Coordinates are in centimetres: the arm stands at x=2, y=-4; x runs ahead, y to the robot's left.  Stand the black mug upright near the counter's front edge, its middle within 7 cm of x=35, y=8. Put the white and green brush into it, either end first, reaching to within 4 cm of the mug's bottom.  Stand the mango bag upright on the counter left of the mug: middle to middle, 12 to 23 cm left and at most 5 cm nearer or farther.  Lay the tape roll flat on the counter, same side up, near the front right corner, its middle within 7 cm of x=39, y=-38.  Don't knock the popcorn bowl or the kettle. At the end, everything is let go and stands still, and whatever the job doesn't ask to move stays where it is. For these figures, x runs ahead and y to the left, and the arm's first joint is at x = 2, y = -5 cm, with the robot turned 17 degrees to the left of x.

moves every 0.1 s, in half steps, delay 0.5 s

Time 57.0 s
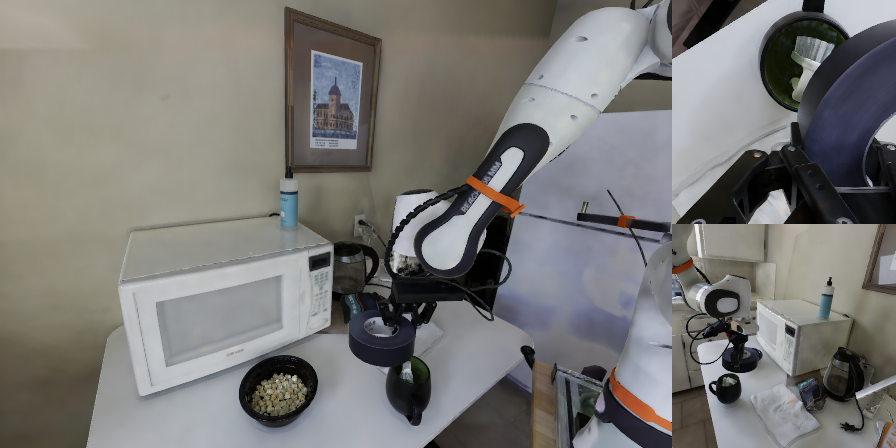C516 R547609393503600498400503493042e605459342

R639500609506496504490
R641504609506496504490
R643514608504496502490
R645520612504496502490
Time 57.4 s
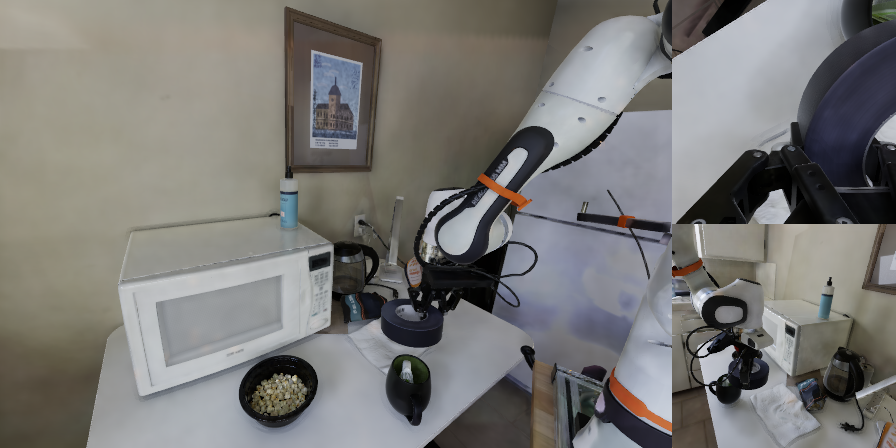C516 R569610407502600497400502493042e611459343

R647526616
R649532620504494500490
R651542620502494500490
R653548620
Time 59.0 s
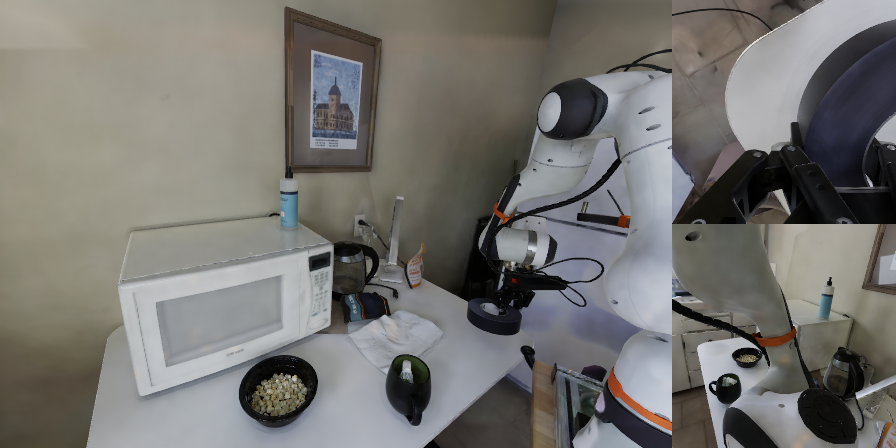C516 R648637447501600498400501492042e619479384

R500522530506498504490
R500520530506498504490
R500518528504498506490
R500516526504496506490
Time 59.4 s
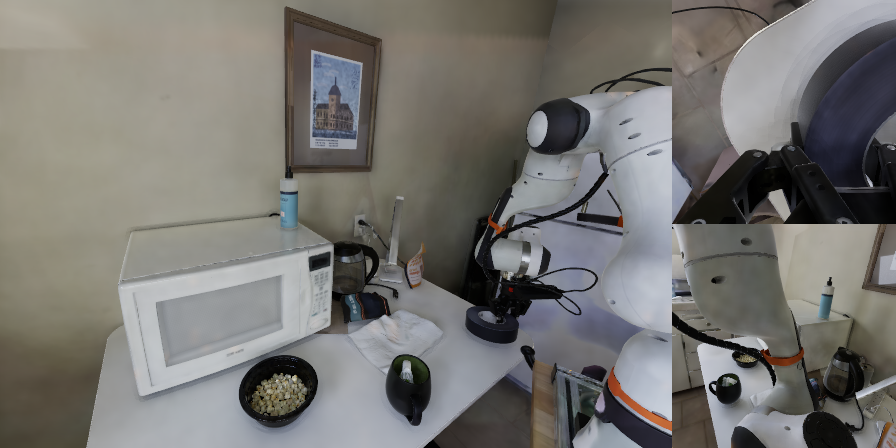C516 R649643449502600497400501492042e620485390

R500514528504496506490
R498516526504498504490
R498516526504498504490
R498516524
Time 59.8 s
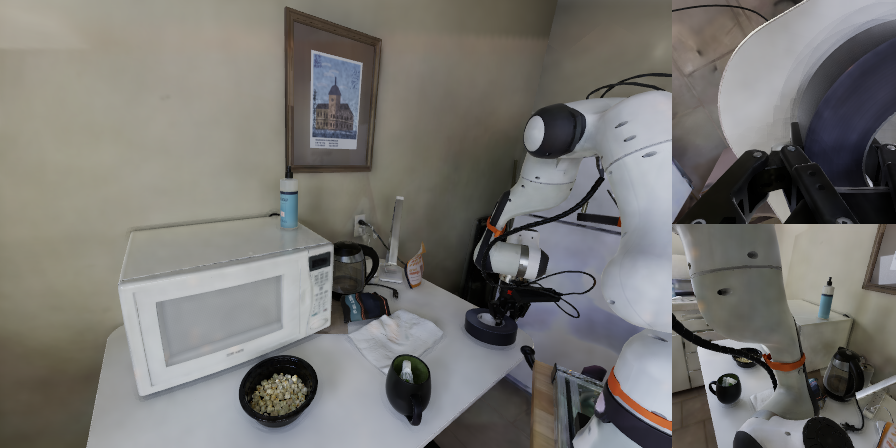C516 R649646449502600498400502492042e621487392

R498514524
R498514524
R498514524
R498514524
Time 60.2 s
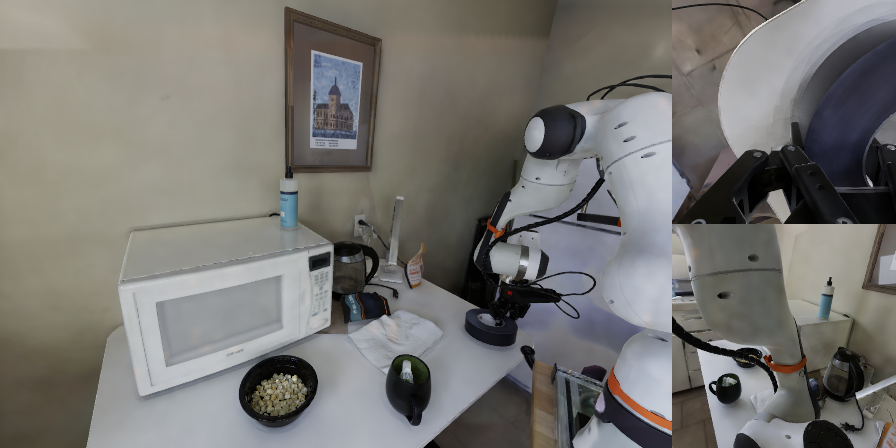C516 R649646449501600498400501492042e621487392

R499514522
R499510516
R499508508
R500504502
R498502498
R498502496
R498502496
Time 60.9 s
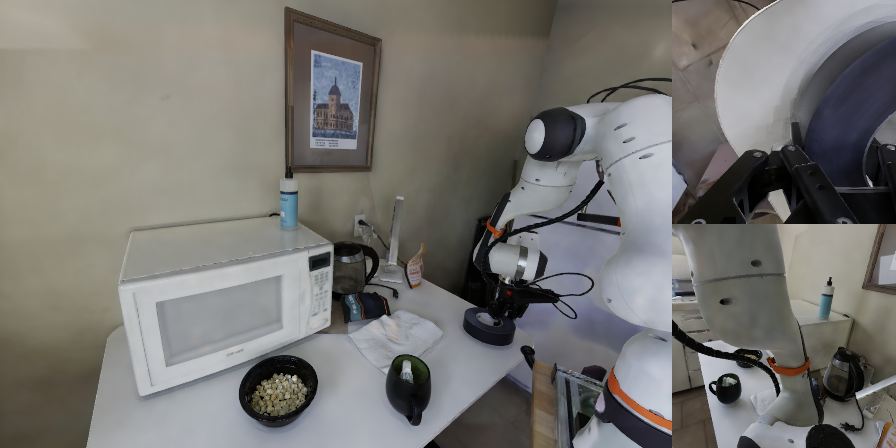C516 R649647452500600500400500491042e622488393

R498502496
R498502496
hold
hold
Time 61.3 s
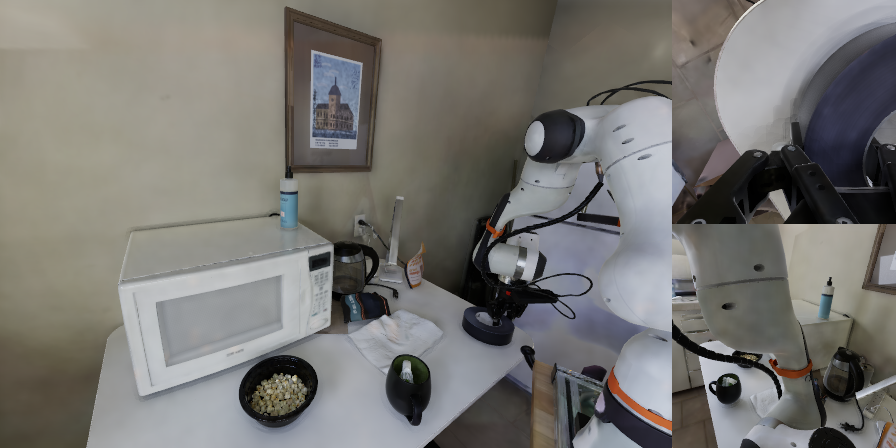C516 R649648453499600500400499491042e623489393

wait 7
R498500498500500500540
R498498498500500500540
R498498498500500500540
R500498498500500500539
R502482496500500500530
R502466496500500500521
R502426498500500500512
R502388496
